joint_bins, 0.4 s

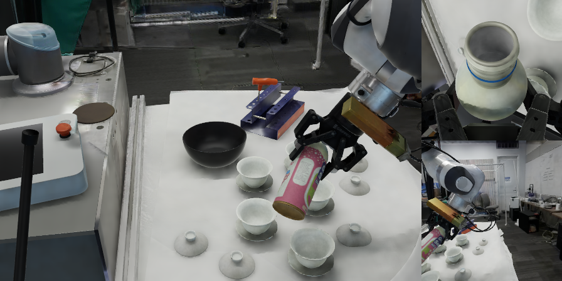R joints 2 7 -10 -124 38 111 -25, 501 69 171, -13 60 -79, -9 -80 -59, 66. Camera -253 203 732, 83 6 -55, 5 -100 -4

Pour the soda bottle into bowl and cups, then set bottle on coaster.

135 97 134 96 127 186 113 79
